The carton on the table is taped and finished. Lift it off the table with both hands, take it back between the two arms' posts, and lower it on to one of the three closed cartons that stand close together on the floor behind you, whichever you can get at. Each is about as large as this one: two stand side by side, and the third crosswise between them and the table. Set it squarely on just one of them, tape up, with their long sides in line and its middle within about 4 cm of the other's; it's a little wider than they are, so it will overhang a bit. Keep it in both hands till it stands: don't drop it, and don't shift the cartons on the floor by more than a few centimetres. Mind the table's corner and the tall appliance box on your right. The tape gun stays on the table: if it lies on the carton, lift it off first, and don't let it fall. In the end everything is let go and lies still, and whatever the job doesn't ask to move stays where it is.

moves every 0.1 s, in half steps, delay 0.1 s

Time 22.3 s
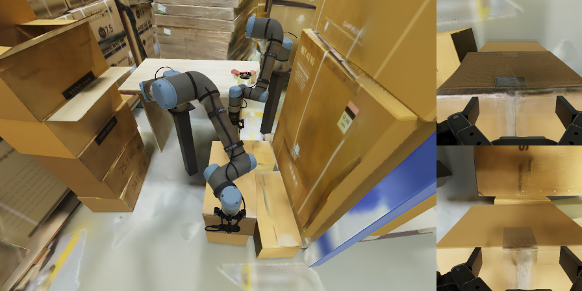C546 R522729499498598482599500490088 L507729350502598518401500510088

hold
hold
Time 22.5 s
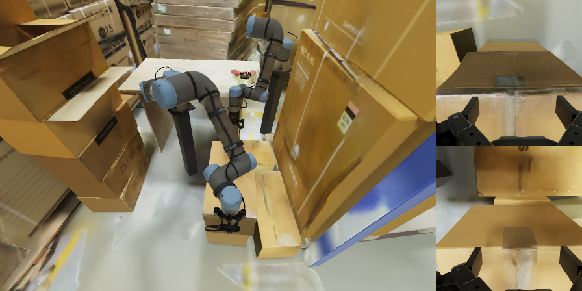C546 R522729499498598482599500490088 L507729350502598518401500510088

hold
hold
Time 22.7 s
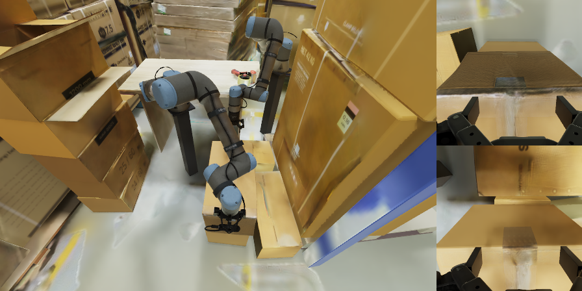C546 R522729499498598482599500490088 L507729350502598518401500510088

hold
hold
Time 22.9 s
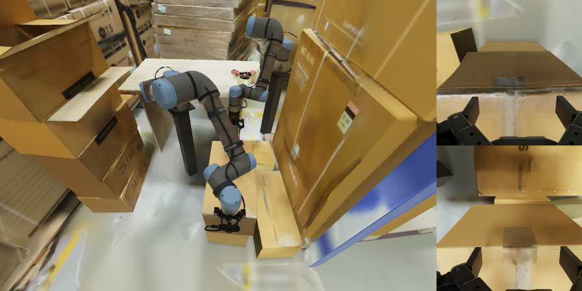C546 R522729499498598482599500490088 L507729350502598518401500510088

hold
hold
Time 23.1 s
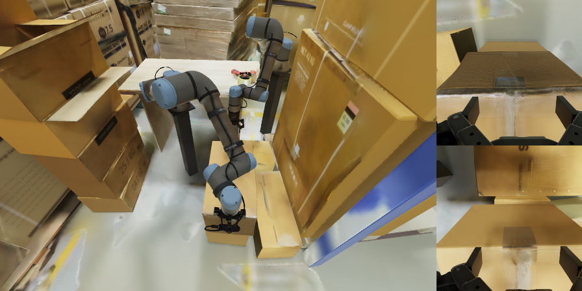C546 R522729499498598482599500490088 L507729350502598518401500510088

hold
hold
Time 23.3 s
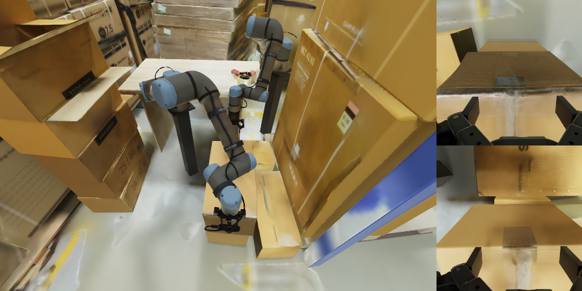C546 R522729499498598482599500490088 L507729350502598518401500510088

hold
hold
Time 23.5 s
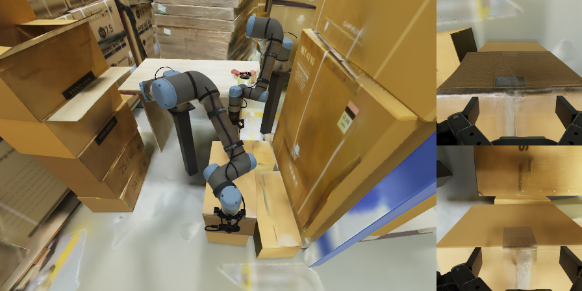C546 R522729499498598482599500490088 L507729350502598518401500510088

done
